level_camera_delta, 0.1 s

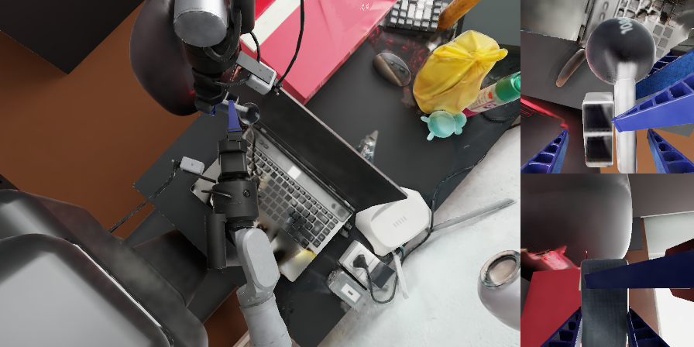R -50 683 182, -15 15 98, 9 -98 16, 36. L -71 688 203, 3 97 -24, -33 -22 -92, 70. Camera 873, 2 100 7, 100 -2 0

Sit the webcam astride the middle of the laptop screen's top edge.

R510495499498501501464 L498489504500500500501
